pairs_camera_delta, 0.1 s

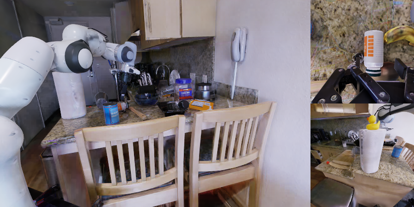R -223 -39 1073, -22 96 18, -31 -24 92, 68. Camera 330, -6 -96 -27

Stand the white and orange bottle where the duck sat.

position x=+0 y=+11 z=+1 rotation rx=-0.3 ry=-0.2 rz=+0.5 grip=-1
